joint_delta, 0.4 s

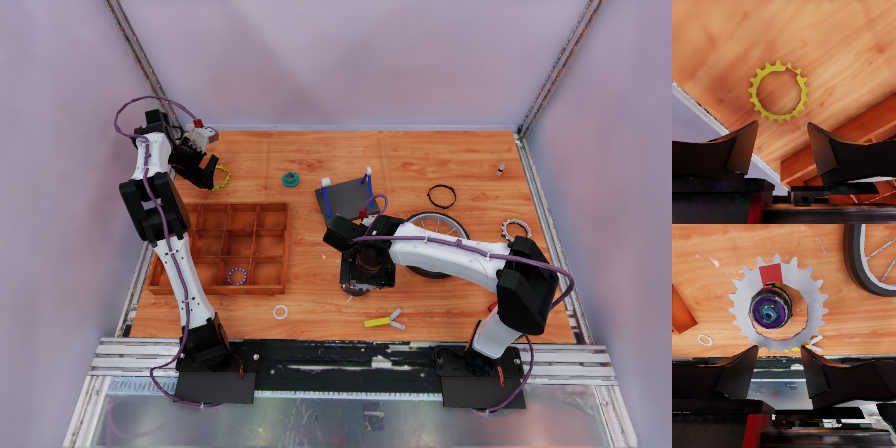R joints 61 94 72 -59 14 63, 159 -40 99, 27 2 -96, -5 -100 -3, 69. L joints 20 140 125 -58 24 53, 506 440 45, 38 -30 -87, -59 -80 2, 81. Camera -181 8 936, 51 3 -86, 2 -100 -2

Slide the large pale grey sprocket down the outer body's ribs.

R540543510492529566460 L500500500500500500501
